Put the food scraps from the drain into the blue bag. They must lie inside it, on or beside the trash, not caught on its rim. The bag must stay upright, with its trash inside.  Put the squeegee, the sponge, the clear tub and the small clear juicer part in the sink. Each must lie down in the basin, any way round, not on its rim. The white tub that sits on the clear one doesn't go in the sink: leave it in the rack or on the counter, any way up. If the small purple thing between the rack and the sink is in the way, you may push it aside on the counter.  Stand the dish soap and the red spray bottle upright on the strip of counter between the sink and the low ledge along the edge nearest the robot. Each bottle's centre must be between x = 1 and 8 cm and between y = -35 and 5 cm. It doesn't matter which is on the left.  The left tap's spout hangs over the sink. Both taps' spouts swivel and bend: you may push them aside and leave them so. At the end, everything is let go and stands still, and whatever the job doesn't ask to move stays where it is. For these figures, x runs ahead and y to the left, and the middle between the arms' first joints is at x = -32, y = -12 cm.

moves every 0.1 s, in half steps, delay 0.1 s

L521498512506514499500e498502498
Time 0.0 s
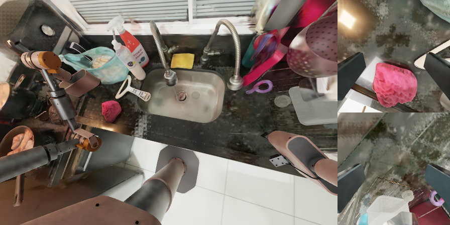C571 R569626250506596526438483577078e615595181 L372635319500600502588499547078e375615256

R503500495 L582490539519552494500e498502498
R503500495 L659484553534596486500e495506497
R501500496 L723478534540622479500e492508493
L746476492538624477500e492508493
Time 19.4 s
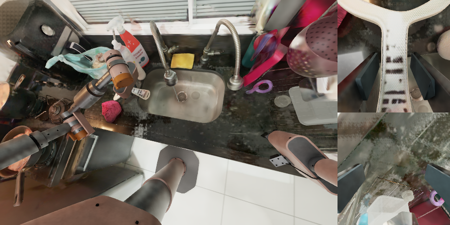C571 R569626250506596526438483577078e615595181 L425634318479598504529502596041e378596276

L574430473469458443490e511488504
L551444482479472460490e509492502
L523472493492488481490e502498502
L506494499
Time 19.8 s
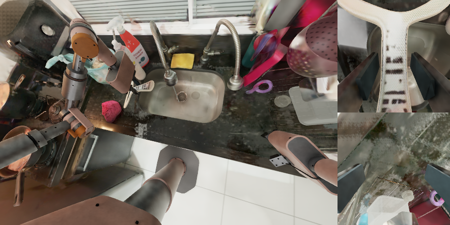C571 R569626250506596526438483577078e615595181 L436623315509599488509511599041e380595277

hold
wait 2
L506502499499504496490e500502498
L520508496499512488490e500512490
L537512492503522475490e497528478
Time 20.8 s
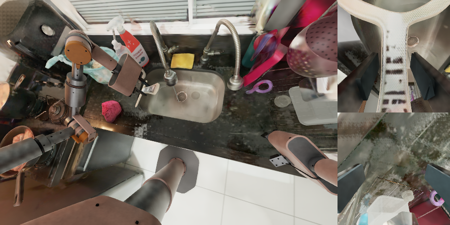C571 R569626250506596526438483577078e615595181 L449626313539591489538495592041e379605268

L545492498524524452490e493552442
L533488503523518458490e494546444
L522486507523514464490e493536452
L512488508519508473490e494528462
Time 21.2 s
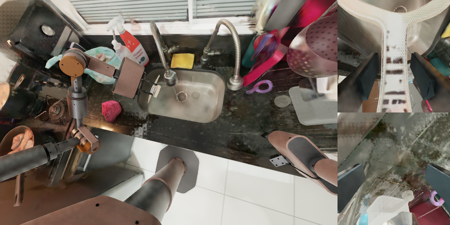C571 R569626250506596526438483577078e615595181 L457624313564577496546466582041e377613258

L505494505511504483490e496518474
L502498502505502493490e499508488
hold
hold
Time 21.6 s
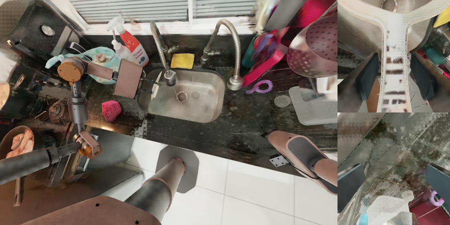C571 R569626250506596526438483577078e615595181 L458623314569572498545459579041e377616254

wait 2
L502510502503502503490e500500500
L507540503513510513490e498500502
L512580506525520527490e495500503
L512614508535530539490e493500506
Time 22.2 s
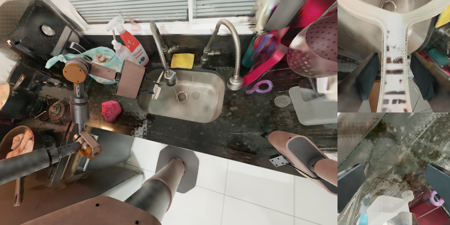C571 R569626250506596526438483577078e615595181 L460630315563578501554455571041e377616254

L505636511545540547490e491500506
L495646513551550554490e489500507
L485644516554558560490e492500508
L477632517554562560490e491500506
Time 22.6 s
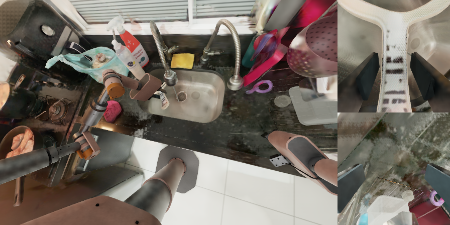C571 R569626250506596526438483577078e615595181 L459658318533593516588463529041e375616256

L473612518550562557490e493500504
L475588516544558550490e495500503
L482562512533546540490e495500503
L489536507520528524490e498500502
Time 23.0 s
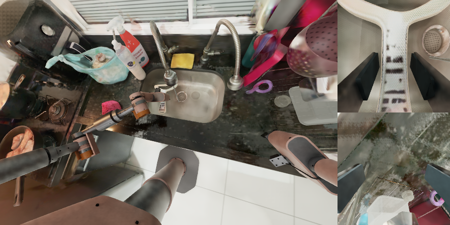C571 R569626250506596526438483577078e615595181 L454677321511593536598495483041e374616256

L495514503508512510490e500500500
L498502502
hold
hold
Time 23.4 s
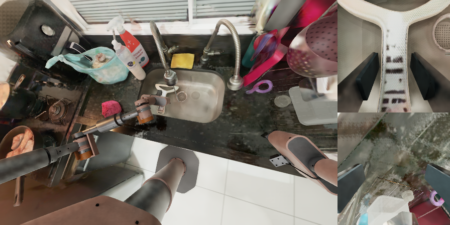C571 R569626250506596526438483577078e615595181 L454679322508592539598500478041e373616256

hold
L498512500
L500524500
L500528500
L500524498
L500522498
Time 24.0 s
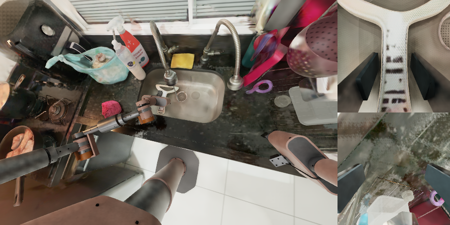C571 R569626250506596526438483577078e615595181 L454683323508591540597501477041e374617256

L498516498
L499510496498498498520
L497508497498498500520e506504490
L495508497498498500510e504504491
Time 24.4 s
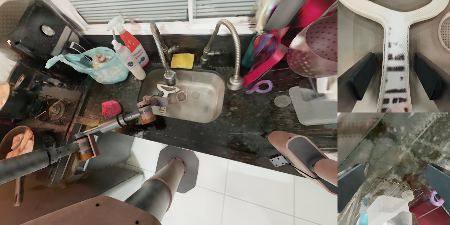C571 R569626250506596526438483577078e615595181 L453685322508591539598501478060e374617255

hold
hold
hold
L502488500500500500518
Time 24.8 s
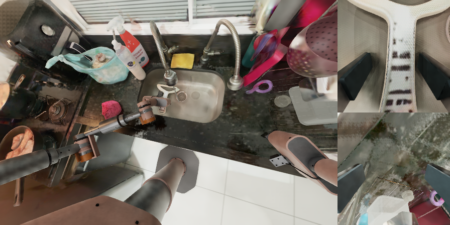C571 R569626250506596526438483577078e615595181 L453685322508592539598501478060e374617254

L500476500500500500518
L500470500500500500506
L500470500
L500470500
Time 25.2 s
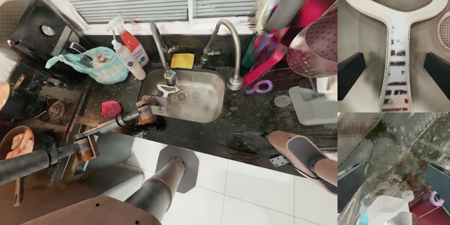C571 R569626250506596526438483577078e615595181 L454680322508592539598500478078e374617255

L500474500
L500486502
L502496500
L500498500
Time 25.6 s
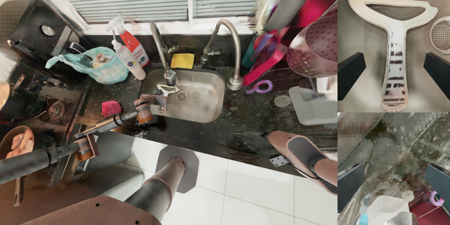C571 R569626250506596526438483577078e615595181 L454677322509592539598500478078e374617256

hold
L500500500500500500460
L500500500500500500460
L500500500500500500468
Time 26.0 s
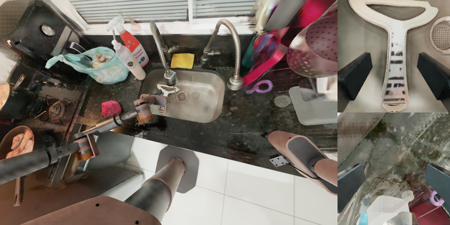C571 R569626250506596526438483577078e615595181 L454677322508592539598500478043e374617256

L500500500500500500485
L500500500500500500493
hold
hold
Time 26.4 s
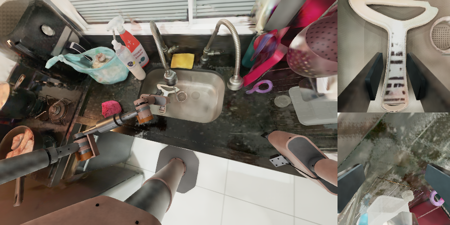C571 R569626250506596526438483577078e615595181 L454677322508592539598500478029e374617256

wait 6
L504498507502504500500e498500502
L512486528511514495500e489500505
L523468556523524493500e477500509
L532452577533534491500e468498513
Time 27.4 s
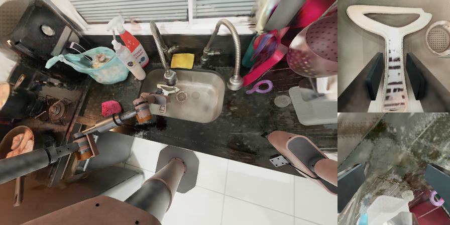C571 R569626250506596526438483577078e615595181 L457674327515588545595500469029e371616257

L538432588541544491500e461496517
L540416587549548491500e454496516
L538402580554548494500e453496517
L537398565555548498500e454494516
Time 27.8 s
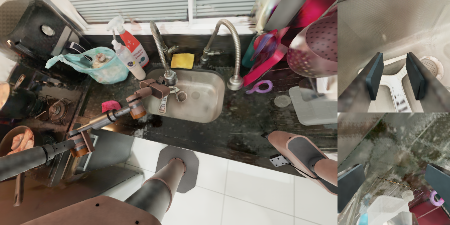C571 R569626250506596526438483577078e615595181 L465658344539568563579511439029e364616260

L532400550551544499500e458492515
L526410533545538500500e462494513
L518428518537528500500e470494511
L510456508523516501500e481496506
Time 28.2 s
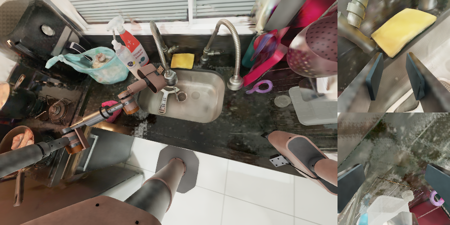C571 R569626250506596526438483577078e615595181 L471639352557546568560533427029e357615262

L503484503508506500500e492498502
hold
hold
hold
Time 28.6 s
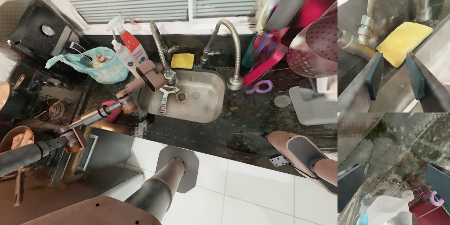C571 R569626250506596526438483577078e615595181 L472637353559543568558537427029e358614262

hold
L512500510497500495500e514502497
L541498530490502482500e551506489
L570496548482502463500e591508476
L579494552475496450500e613504465
L569500542475492450500e609498463
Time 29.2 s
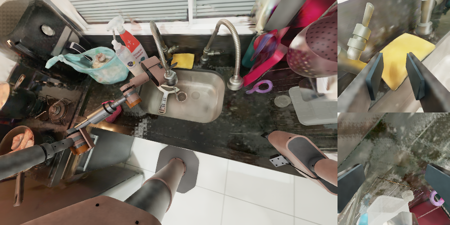C571 R569626250506596526438483577078e615595181 L483636361568536564563516424029e368615259

L546504523482492463500e576496473
L520504508492496483500e534498486
L504500501
hold
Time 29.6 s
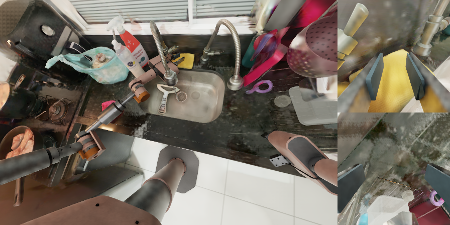C571 R569626250506596526438483577078e615595181 L489636364572529563566500425029e380615255

hold
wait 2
L502512500
L502524502
L500530502
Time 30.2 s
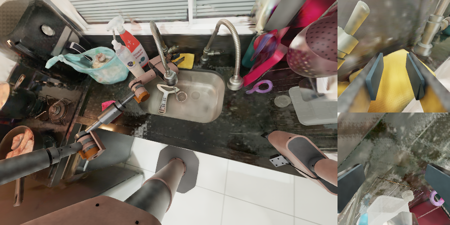C571 R569626250506596526438483577078e615595181 L489639364571529563566500425029e380614255

L500530502
L500528502
L498516490
L495508479
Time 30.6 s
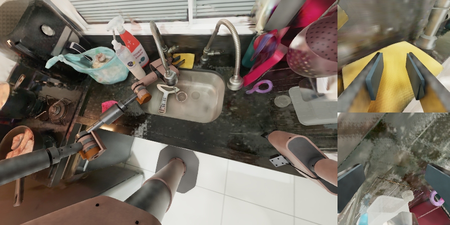C571 R569626250506596526438483577078e615595181 L489642364572528564566500425029e381615254

L494504475e480516486
L494506475e479514490
L493506477
L495506487
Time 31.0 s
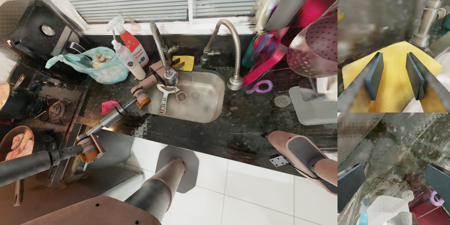C571 R569626250506596526438483577078e615595181 L489642359572528564566501425029e378617252

L492496490498500500540
L487486487498500500540
L482482485498500500531
L483480487500500500510
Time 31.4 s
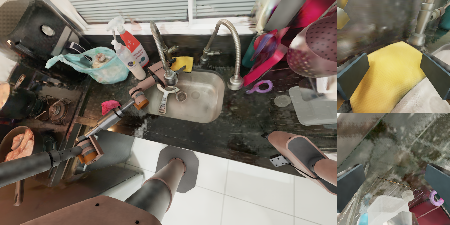C571 R569626250506596526438483577078e615595181 L486641357571530563566500425075e375619251

L485478487
L487482487e469504507
L492490492e476500512
L496498499
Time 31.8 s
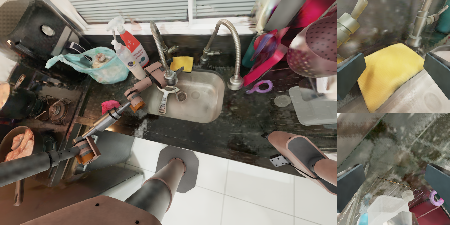C571 R569626250506596526438483577078e615595181 L483638354572530563566499425077e370620250

hold
hold
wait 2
L486498493487494487500e491510486
L450490476457484454500e466528456
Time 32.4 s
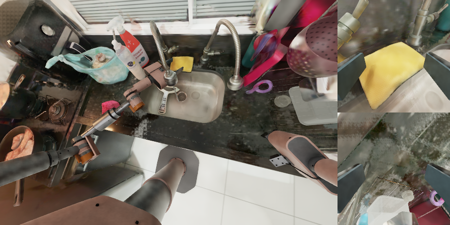C571 R569626250506596526438483577078e615595181 L483637354572529563567495426077e367622248

L418482465440478432500e446540432
L426484469450482443500e452534439
L462492484478492476500e477514470
L489498496495498495500
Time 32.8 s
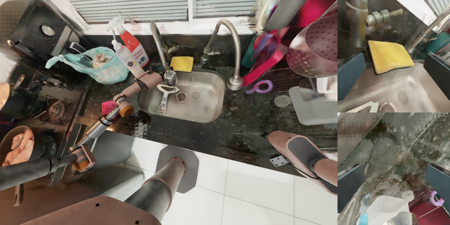C571 R569626250506596526438483577078e615595181 L470635348574524563565450443077e361626240

hold
hold
hold
L500506500490498492500e502500500
L498518502465492473500e510502492
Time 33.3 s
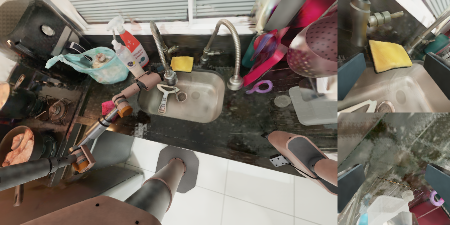C571 R569626250506596526438483577078e615595181 L470634348574523563564447445077e361627239

L497528505437484448500e524504480
L499532504421478432500e533506472
L500536500418476428500e534506470
L500530500429480438500e531504475
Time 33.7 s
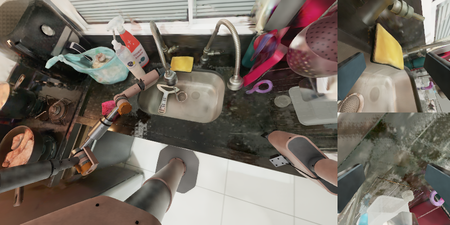C571 R569626250506596526438483577078e615595181 L470640349575522562534406492077e366627236

L498520500454486459500e523502483
L498508500480494484500e510500492
hold
hold
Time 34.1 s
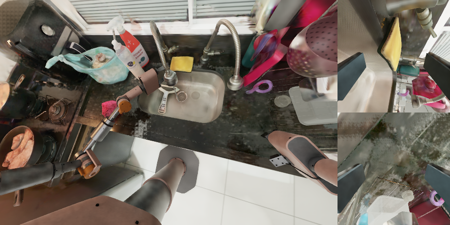C571 R569626250506596526438483577078e615595181 L470643349576522562517402513077e369628233

hold
hold
L509498494
L519498485
L523498483
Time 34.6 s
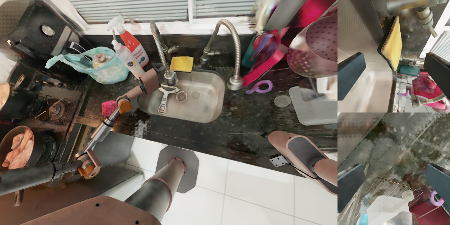C571 R569626250506596526438483577078e615595181 L471643348575522562517402514077e370628233

L522498497e502496510
L523498513e498492527
L523502520
L523500520
